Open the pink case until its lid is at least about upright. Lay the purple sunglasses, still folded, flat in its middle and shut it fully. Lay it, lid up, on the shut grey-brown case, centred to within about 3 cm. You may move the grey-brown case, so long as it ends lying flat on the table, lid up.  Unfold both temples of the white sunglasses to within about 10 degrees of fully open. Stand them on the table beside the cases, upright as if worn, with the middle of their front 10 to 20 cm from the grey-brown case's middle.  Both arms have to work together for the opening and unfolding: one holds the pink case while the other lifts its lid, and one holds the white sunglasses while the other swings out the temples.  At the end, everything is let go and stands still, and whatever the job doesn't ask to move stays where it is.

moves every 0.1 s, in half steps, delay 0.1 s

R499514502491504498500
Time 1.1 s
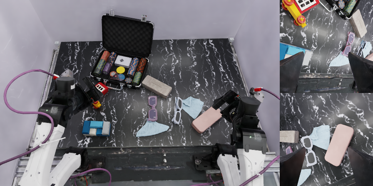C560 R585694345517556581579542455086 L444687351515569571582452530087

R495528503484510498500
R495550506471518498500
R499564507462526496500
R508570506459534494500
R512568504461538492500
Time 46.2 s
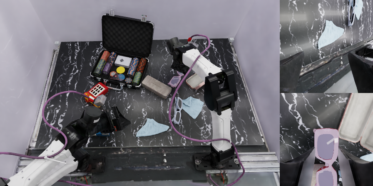C560 R553720411534583544582496443045 L474711332557558559576435490086

R584480525500524497490
R590478527501526498490
R580478524501524498490
R585480521498524499490
R586478519498524499490
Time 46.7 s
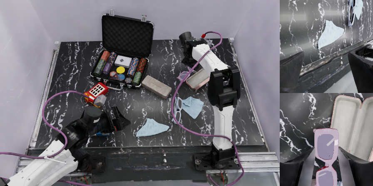C560 R567720417541583538572496431045 L474711332557558559576435490086

R595478521498526499490
R584480513498524499490
R573500504498520499490
R554514496498514499490
R543524493498510499490
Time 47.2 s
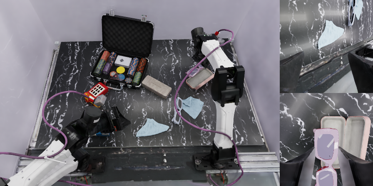C560 R581719420546583532563496422045 L474711332557558559576435490086

R541528494498510499490
R534528496500508500490
R526520503503506500490
R519520502
R517518501
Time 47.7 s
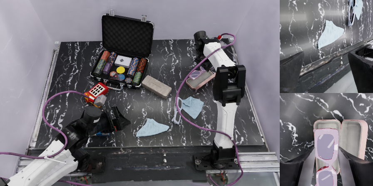C560 R585725419547583529560494420045 L474711332557558559576435490086

R517516501
R517514501
R519512502
R519506502
R517502501
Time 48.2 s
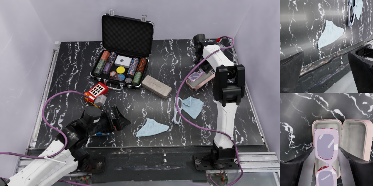C560 R585729418547583529560494420045 L474711332557558559576435490086

R517496501
R517494501
R517494501
R518494499
R516494500
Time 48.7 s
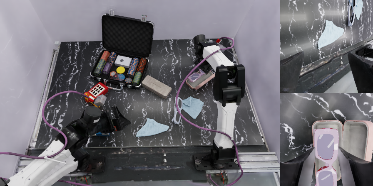C560 R585730419547583530560495420045 L474711332557558559576435490086

R511494499
R503492500
R498494499
R497494500
R497494500
R497492500
R497492500
R497492500
R497492500
R497492500
R499494502
R499494502
R499494502
R499494502
R500494500
R500494500
R500494500
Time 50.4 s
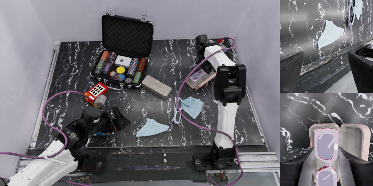C560 R587730418548583529559495419045 L474711332557558559576435490086

R500496500
hold
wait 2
R498514499
R498524499
R498524499
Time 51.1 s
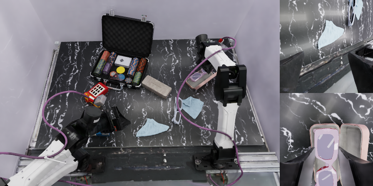C560 R587729418548583529559495419045 L474711332557558559576435490086

R500528500
R499528502
R499532502
R499526502
R499526504
